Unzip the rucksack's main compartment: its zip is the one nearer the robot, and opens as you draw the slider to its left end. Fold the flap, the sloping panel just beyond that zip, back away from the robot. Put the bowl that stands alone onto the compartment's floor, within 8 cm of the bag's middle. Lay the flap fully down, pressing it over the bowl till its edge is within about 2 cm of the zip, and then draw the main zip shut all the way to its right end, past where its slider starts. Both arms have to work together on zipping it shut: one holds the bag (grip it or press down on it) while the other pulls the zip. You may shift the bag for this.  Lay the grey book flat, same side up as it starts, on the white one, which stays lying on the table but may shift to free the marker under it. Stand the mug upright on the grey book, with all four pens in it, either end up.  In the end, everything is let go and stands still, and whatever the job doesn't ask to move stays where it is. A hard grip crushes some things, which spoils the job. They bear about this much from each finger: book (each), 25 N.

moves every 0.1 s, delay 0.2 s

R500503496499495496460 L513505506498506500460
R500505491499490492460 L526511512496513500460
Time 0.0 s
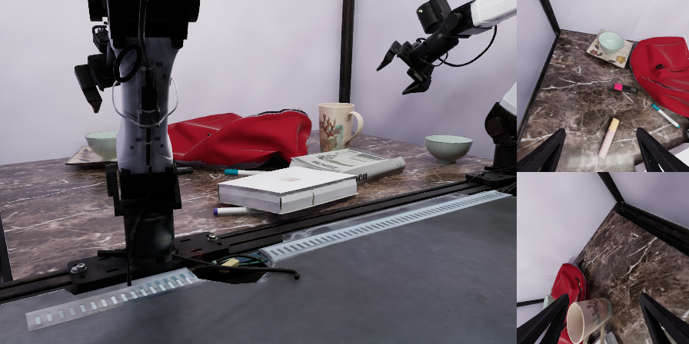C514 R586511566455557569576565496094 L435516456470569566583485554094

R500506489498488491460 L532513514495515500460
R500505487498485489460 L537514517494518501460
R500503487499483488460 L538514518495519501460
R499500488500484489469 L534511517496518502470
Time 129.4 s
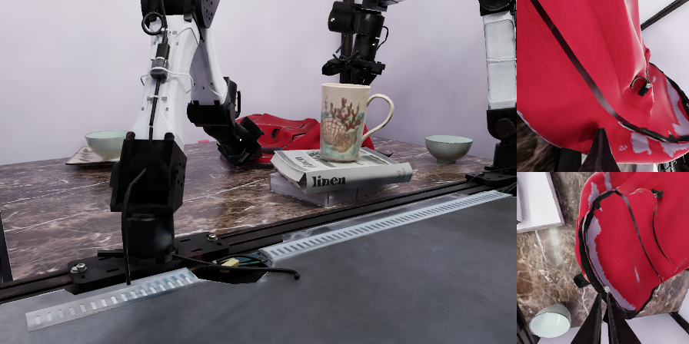C514 R555522534481598506450485585009 L498554522546551573567426509000

R491503486498503503492 L500513494496500500500
R492502489499502503492 L500513494496500500500
R494502492 L500513494496500500500
R495502493 L500513494496500500500
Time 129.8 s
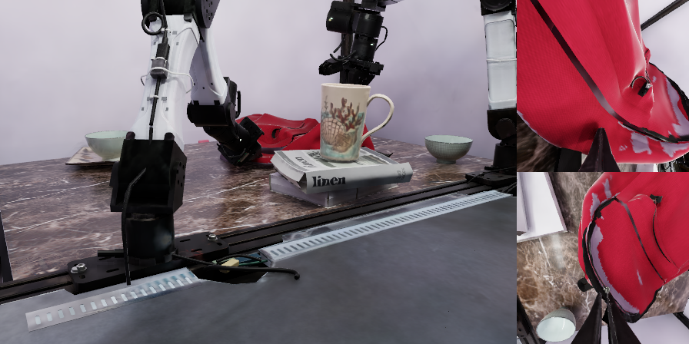C514 R554522532480598506453485587009 L498554522546551573567426509000

R495502493 L500513494496500500500
R495502493 L500513494497500500500
R496502494 L500513494496500500500
R498502497 L500513494496500500500
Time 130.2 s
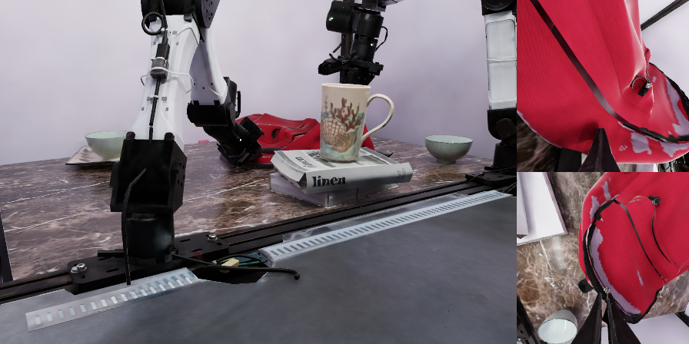C514 R553522531478597505454485588009 L498554522546551573567426509000

R499502499 L500513494496500500500
R501502501 L500513495496500500500
R501502502 L500513495497500500500
R502502503 L500513494497500500500
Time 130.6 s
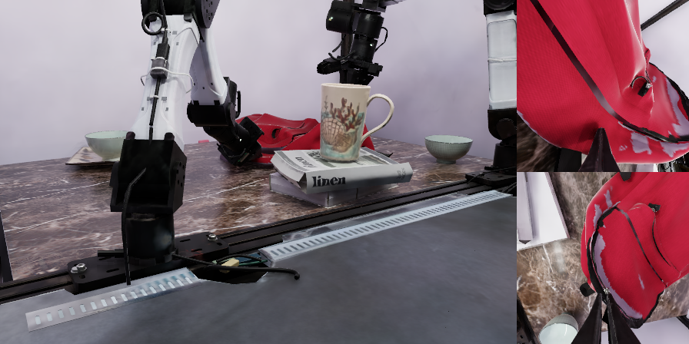C514 R552522530477597504454485587009 L498554522546551573567426509000

R502502503 L500513494496500500500
R502501503 L500513494496500500500
R502501502 L500513495496500500500
R502501502 L500513494496500500500
R502501502 L500513494497500500500
R502501502 L500513494497500500500
R497502496500503499492 L500513494496500500500
R492503491499507500492 L500513495497500500500
R487505486498510501492 L500513494496500500500
R483506483497513501492 L500513494496500500500
R481507483496516501492 L500513494497500500500
R479508483494518501492 L500513494496500500500
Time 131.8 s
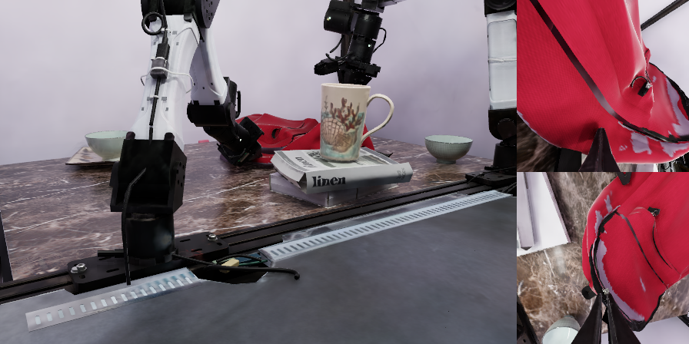C514 R549523526476597506457484589009 L498554522546551573567426509000

R478510485494519501492 L500513494496500500500
R478510487494520500493 L500513494496500500500
R479511489493523500493 L500513494496500500500
R480511491492524499493 L500513494497500500500
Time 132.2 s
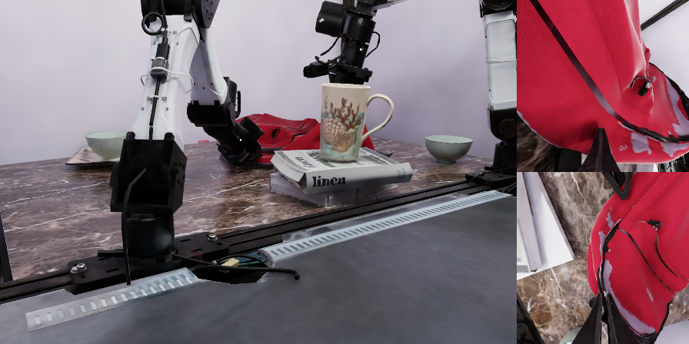C514 R541526519474596506467485593008 L498554522546551573567426509000

R481512494492525499493 L500513494496500500500
R482512494491527499493 L500513494497501500500
R485513495490528498493 L501511495497501499500
R489515495489528497493 L502509496
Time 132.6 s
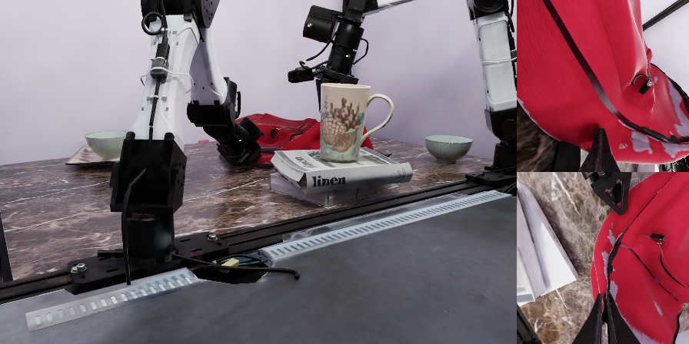C514 R533528516471595507475485596008 L497555521545552572568427511000

R491517495488528496493 L502506498
R493518495487529495493 L503504499
R494520495486529493493 L503503500
R495522494485529493493 L502501501
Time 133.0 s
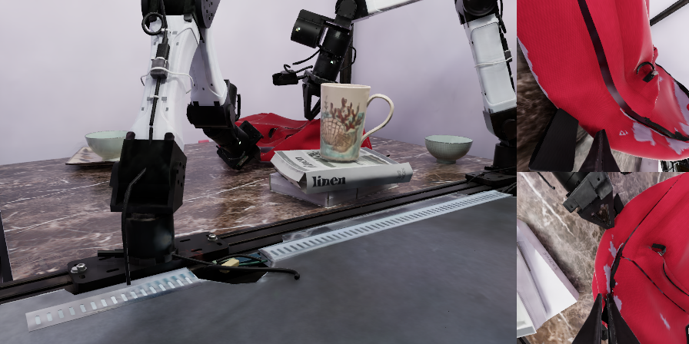C514 R524531515467594510488485598008 L497557520545554571568427512000

R496525495485529493492 L502500501
R496526495484530493492 L502500500
R497529496483532493492 L502500500
R498530496482531493492 L503499499
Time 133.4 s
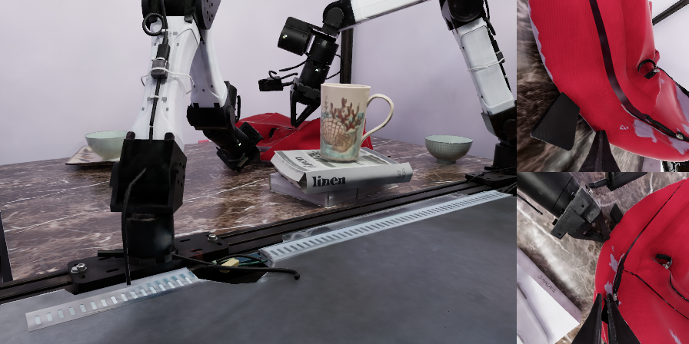C514 R516536515466593513500486599009 L496557521544554572568427512000

R507527494483526491492 L504492503503502499500
R512528494484522489492 L504491503503502499500
R515527495484520488492 L504491503503501499500
R516528495485519488492 L504491503503501499500
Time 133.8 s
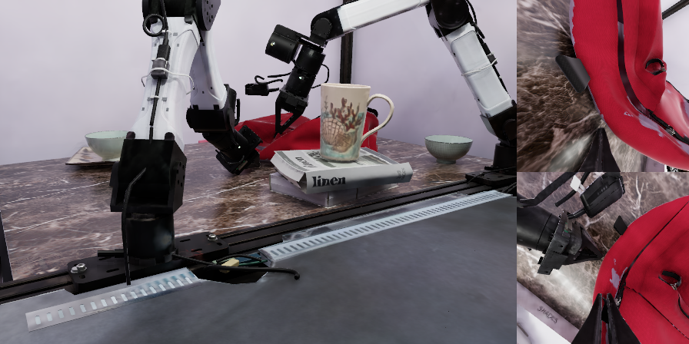C514 R508539517462591514518492598009 L496559520544555570568428514000

R518528494485518487492 L504491503503501499500
R520527493485516487492 L504491503503501499500
R521525494485516486492 L504491503503501499500
R522524493484515487492 L504491503503501499500
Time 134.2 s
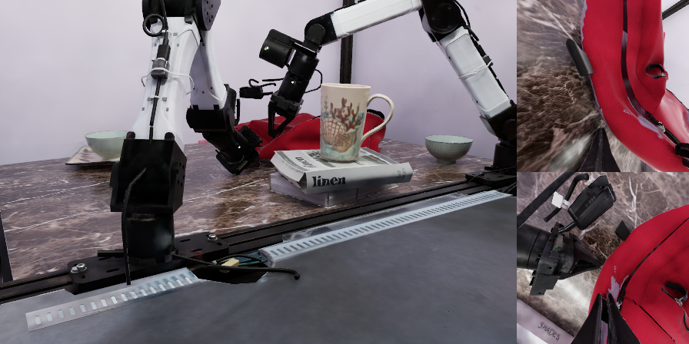C514 R504541519461591516525494597009 L496559520544555570568428514000

R521523492484516487492 L504491503503501499500
R521522491483516488492 L504491503503501499500
R522521490483515488492 L504491503503501499500
R524520488482514488492 L504491503503501499500
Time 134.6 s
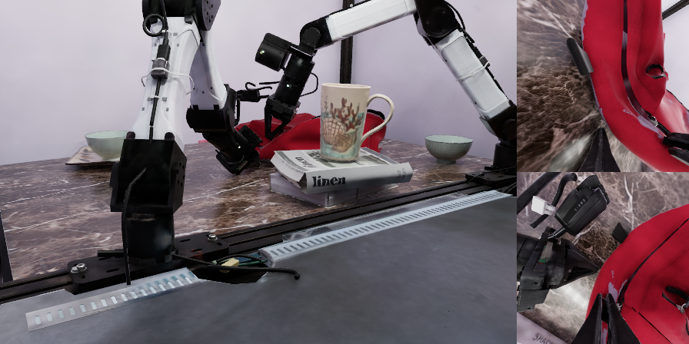C514 R502543520463591518528492596009 L496559520544555570568428514000

R526518487482514488492 L504491503503501499500
R526518487482513488492 L504491503503501499500
R526518486482513488492 L504491503503502499500
R526518486482513489492 L504491503503501499500
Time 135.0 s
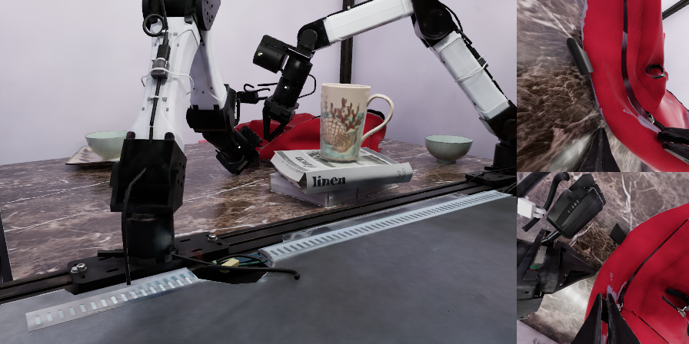C514 R502544521463591519529492595009 L496559520544555570568428514000

R526517486482513489492 L504491503503501499500
R526515485482512490492 L504491503503502499500
R525515483483511490492 L504491503503501499500
R525515481485508489492 L504491503503501499500
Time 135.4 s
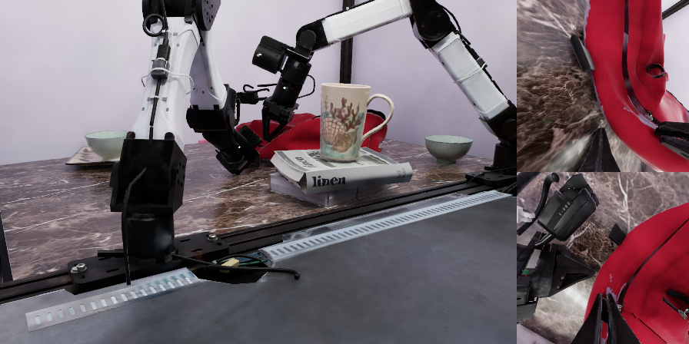C514 R502544522464591518534495594009 L496559520544555570568428514000

R524514480487506489491 L504491503503502499500
R523514480488503489491 L504491503503501499500
R522514481490501490491 L504491503503501499500
R521513484492500490491 L504491503503501499500
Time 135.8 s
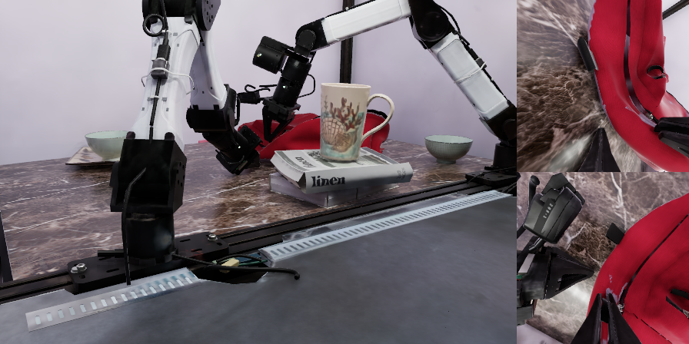C514 R503544522465592516541500591010 L496559520544555570568428514000

R519512485494499491491 L504491503503502499500
R517511487495498491490 L504491503503501499500
R515510488496497492490 L504491503503501499500
R512509490497497494490 L504491503503501499500
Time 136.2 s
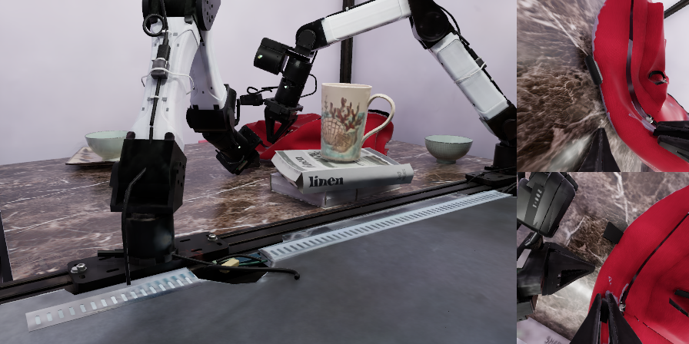C514 R505545521468594512543503590011 L496559520544555570568428514000

R509508492498497495490 L504491503503501499500
R507506494499497496490 L504491503503501499500
R504505495500497497490 L504491503503501499500
R502504497501497498490 L504491503503501499500
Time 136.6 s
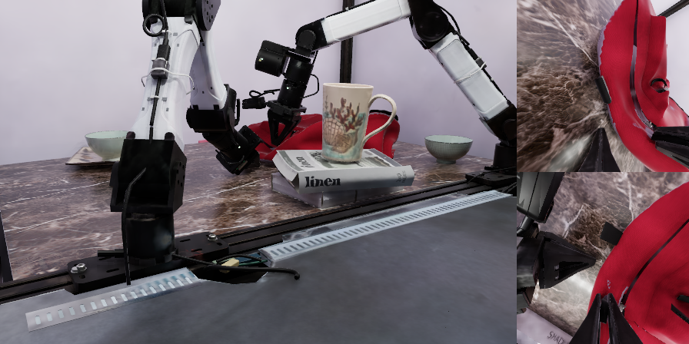C514 R507546519472596509543504590011 L496559520544555570568428514000

R500503498501497499490 L504491503503501499500
R499501498502497500490 L504491503503501499500
R498500499502497501490 L504491503503502499500
R498500499502497501490 L504491503503502499500
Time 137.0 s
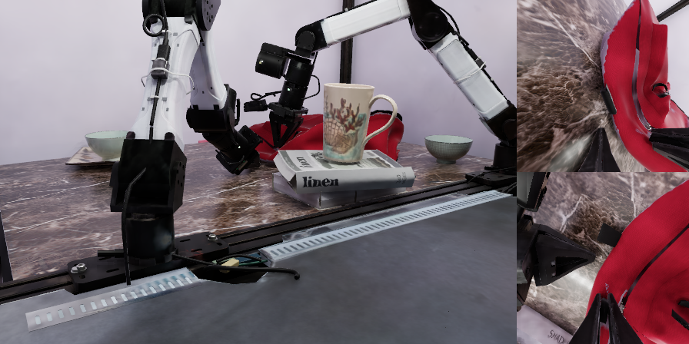C514 R508547519474596508543504590012 L496559520544555570568428514000

R498499499502497501490 L504491503503501499500
R497498500502497501490 L504491503503501499500
R496497500502497502490 L504491503503501499500
R496497501502497502490 L504491503503501499500
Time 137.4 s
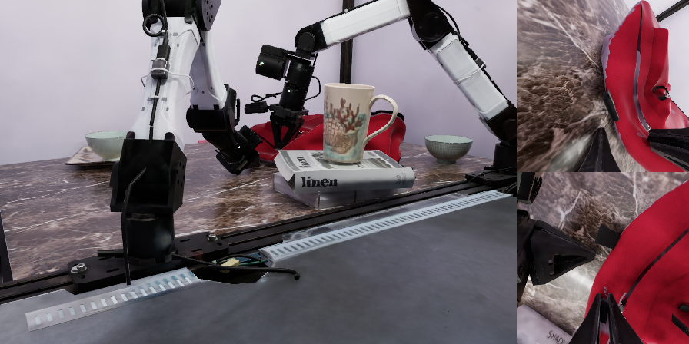C514 R509548518475596508543504590012 L496559520544555570568428514000

R496497500502497502490 L504491503503502499500
R496497501502497502514 L504491503503501499500
R496497501502497502513 L504491503503501499500
R496497501503497502512 L504491503503501499500
R487488516511498506500 L504491503503501499500
R484485521514498507500 L504492503503501499500
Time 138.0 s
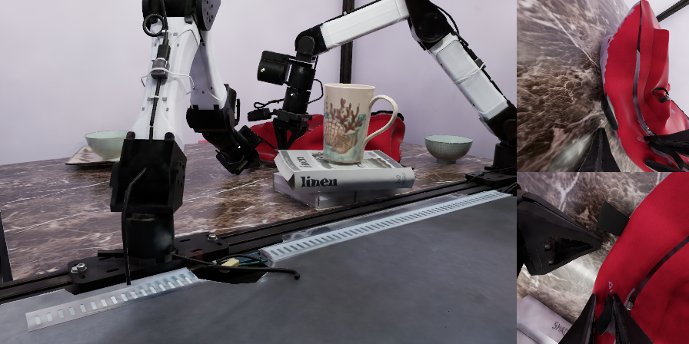C514 R512551513480598497543512590023 L496559520544555570568428514000

R485485521513499507500 L504491503503502499500
R489471520513500506500 L504491503503501499500
R494458519511501506500 L504492503503501499500
R501445516512499504500 L504491503503501499500
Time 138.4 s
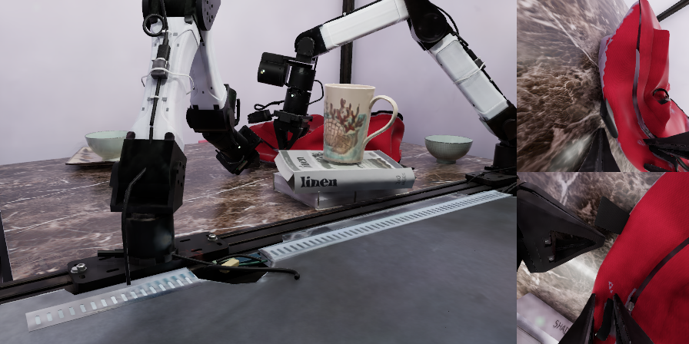C514 R512551513480598498541510591024 L496559520544555570568428514000

R510437513513497503500 L504491503503501499500
R512442512513497502500 L504491503503501499500
R520441510517492501500 L504491503503501499500
R524443510521488499500 L504491503503501499500
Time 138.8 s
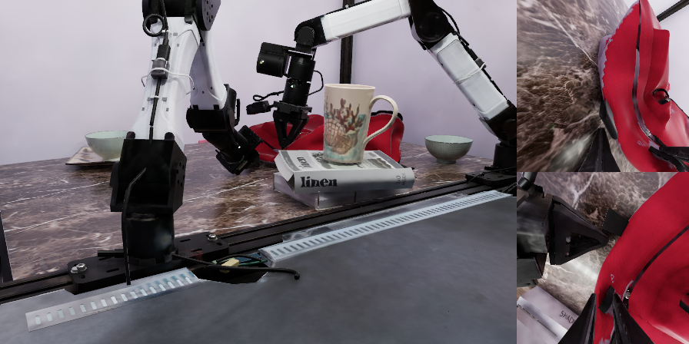C514 R513543511480598499537509592024 L496559520544555570568428514000

R531444509524484497500 L500478498
R535444508526481496500 L496465492502501500500
R540447510526479496500 L492454494506505503500
R545453513526479496500 L488443499512509506500
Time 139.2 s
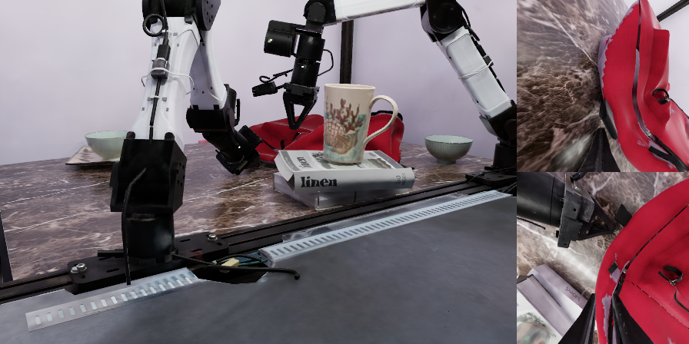C514 R519532507482598506522498598024 L496560518544556570568428515000

R550462516524479495536 L488437514521513508500
R551467518523478495536 L487430526529516509500
R536474520520485497523 L492430529529513506500
R521479521516491499500 L497430530527509503500
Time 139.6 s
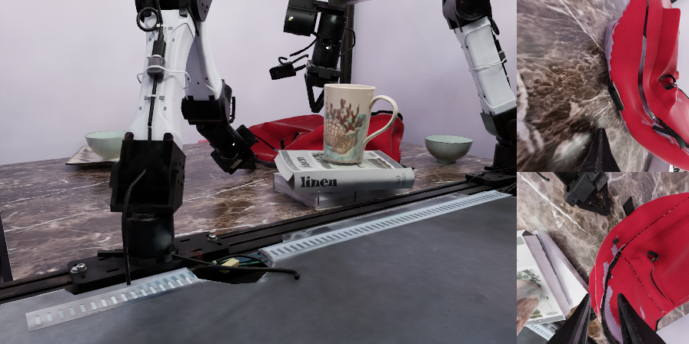C514 R534522504484597516495484599059 L492560513546563562575435510000

R508484522514497501500 L502431530526506501500
R505489522512500501500 L503431531525504499500
R505489521511502501500 L503431531524503498500
R505489520511502501500 L503431531523503497500
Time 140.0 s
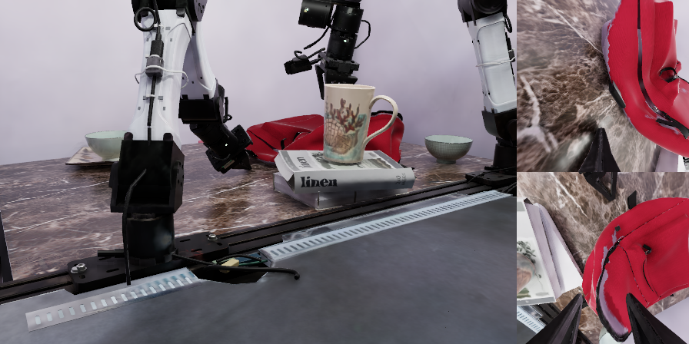C514 R536520504483597518488480597059 L491560513547563562578438505000

R504489519510503502500 L502433529522502497500
R505489516508502502500 L501441524520501498500
R518490512508495500500 L497452522521505501500
R531492508508488498500 L494465520521509505500
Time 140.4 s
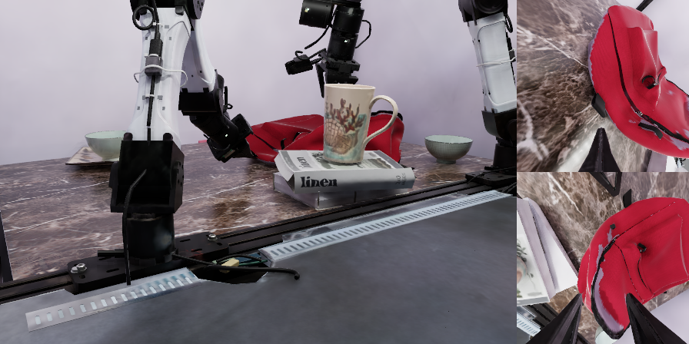C514 R537519507483596524488474596059 L492548518549555567577437496000

R530495504507487497500 L494479517516509506500
R530494503506484498500 L493484515515510508500
R525497503505484498500 L496488513514511509500
R527503503505484496500 L497491512514511509500
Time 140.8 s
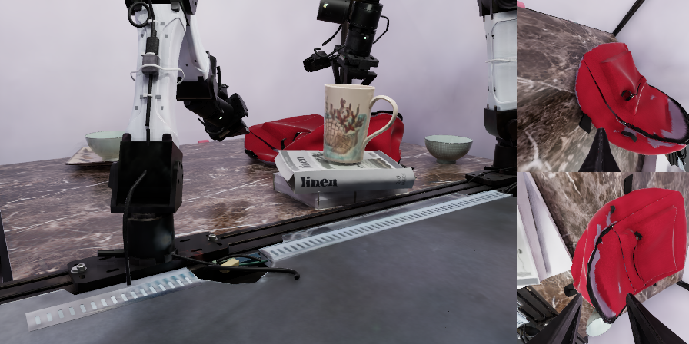C514 R548516508482594528477468592059 L489537523552545572579442480000

R516502502503488497500 L497499508509508506500
R511501503503490498500 L498505506507507505500
R509502503502491499500 L499508506505506505500
R511504503502492498500 L499508507505505505500
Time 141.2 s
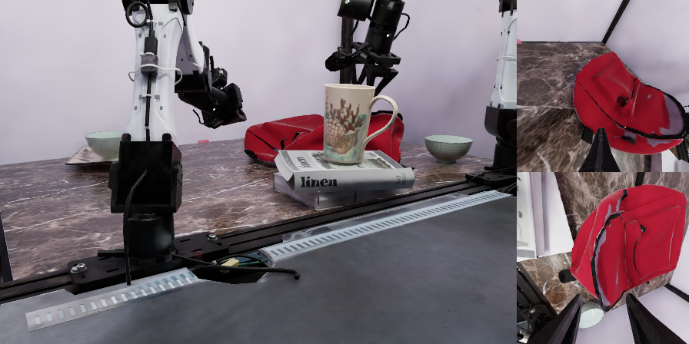C514 R556515508482594529463466586059 L488531526556540573580451466000

R510502503502493499500 L498510507504505504500
R506501503502494500500 L498515505502504503500
R505503503501495499500 L498517505500503503500
R504503503501496499500 L498518505500503502500
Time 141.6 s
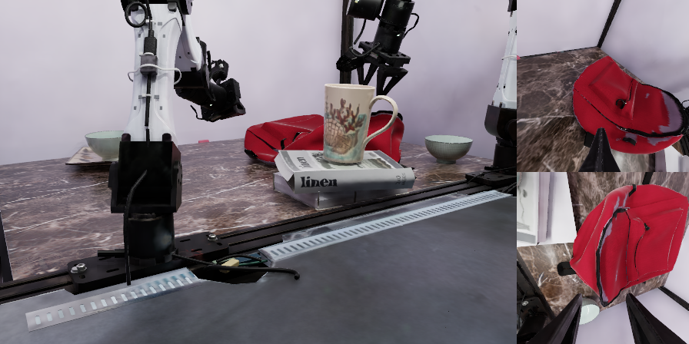C514 R561515508481594529455465582059 L488527527558536573580457458000

R503503503501496499500 L499517505500503502500
R504503502501496499500 L499518504499503502500
R501503502 L499521503
R499503502 L500522502497501501500
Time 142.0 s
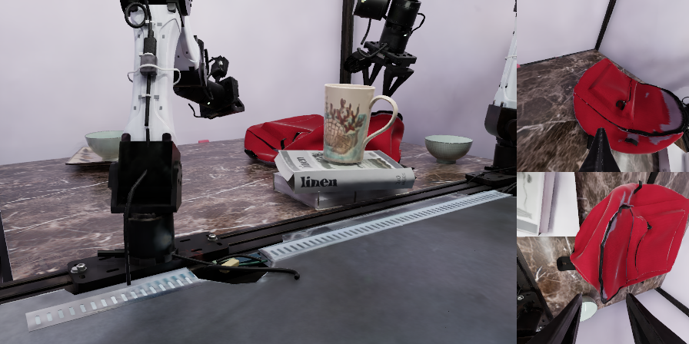C514 R564515508481594530451465579059 L487526528559535573580461454000

R496503503 L500523502496500500500
R496504502 L500524502495500500500
R496504502 L500524502495499500500
R496504502 L499521501496499500500
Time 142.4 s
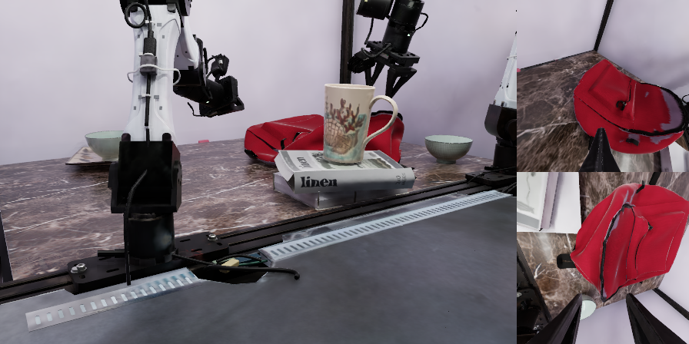C514 R565515508480593530449464578059 L487526529560534573580462453000

R496504502 L499513500
R496504502 L499504500
R497504501
R498504500
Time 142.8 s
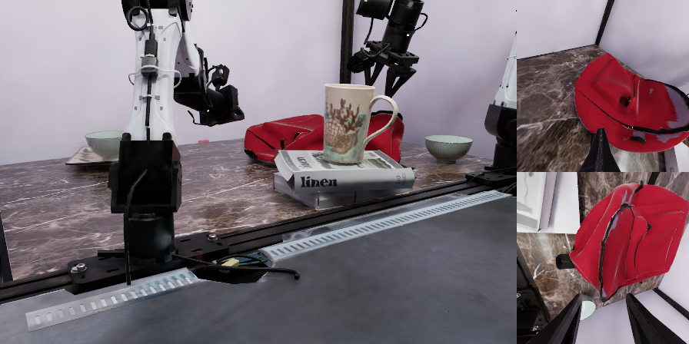C514 R564515509480593530450464579059 L487531529560537571579460454000

R499503499
hold
hold
hold
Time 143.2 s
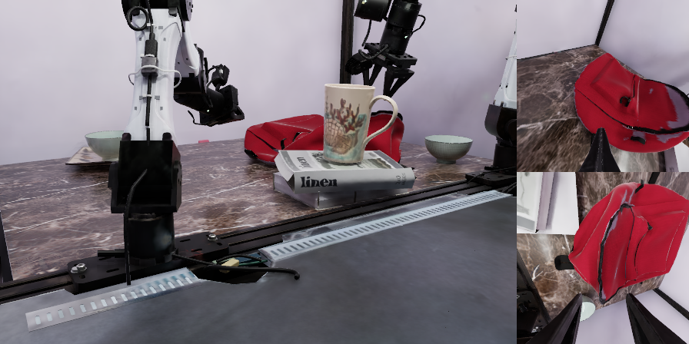C514 R564516509481593530450464579059 L487531529560537571580461454000

hold
hold
hold
hold
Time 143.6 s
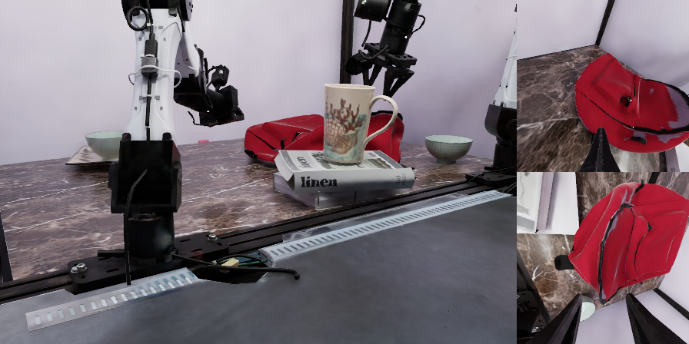C514 R564516509481593530450464579059 L487532529559537572580461454000

hold
R501511505
R502521511500498500500
R502530515500497500500
R500529517500495502500
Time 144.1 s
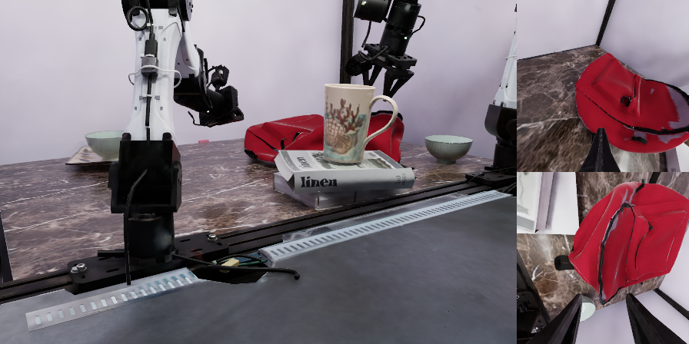C514 R565521510484594530449466579059 L487532529559537572580461455000

R490514518500495505500
R483502519500495507500
R478491519500496507500
R478489518500497505500
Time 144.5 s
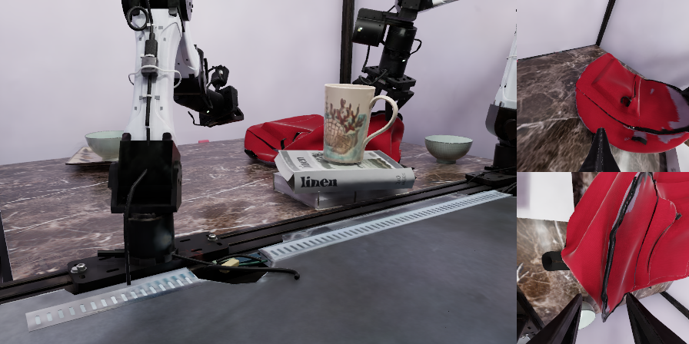C514 R566528516484594530447467578059 L487532529559537572580461455000

R478486516500497504500
R478483516500497504500
R480481517500498504500
R481480517500498504500
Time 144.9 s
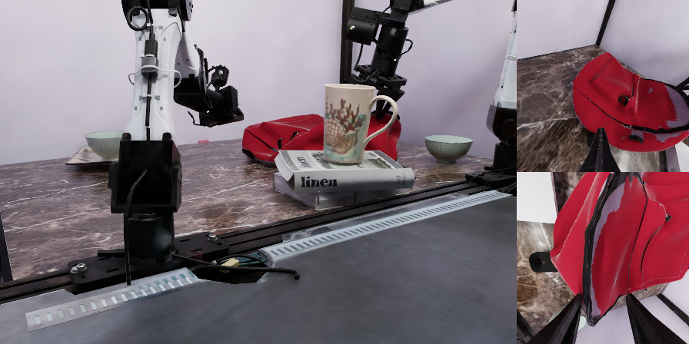C514 R562527521483594529447467578060 L487532529559537572580461455000

R483478517500499504491
R485478516500498503491
R485477518500498502489
R485477520500498501495
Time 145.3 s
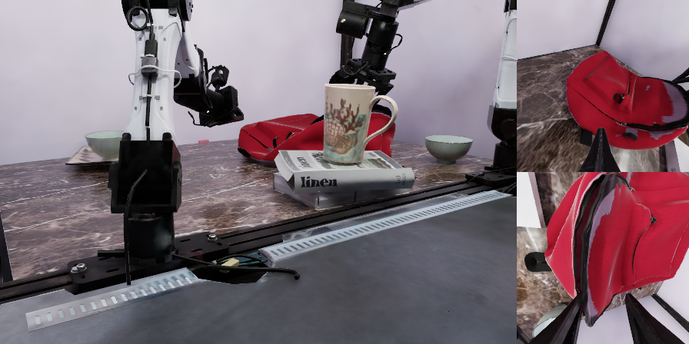C514 R556522527480593530448464577051 L487532529559537572580461455000

R485477521
R485478520
R491483512
R497489505
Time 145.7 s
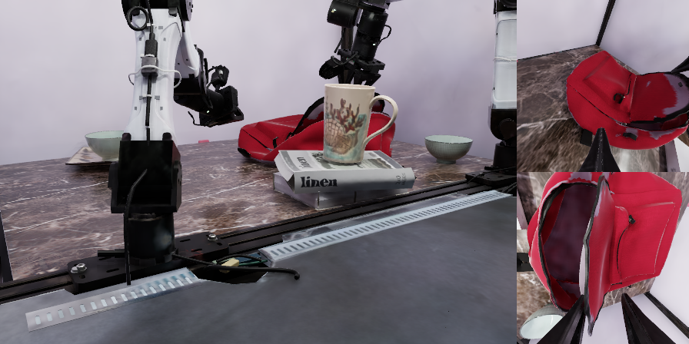C514 R552517533480593531448463577047 L487532529559537572580461455000

R502493499
R502494498
R501493498
R500493499
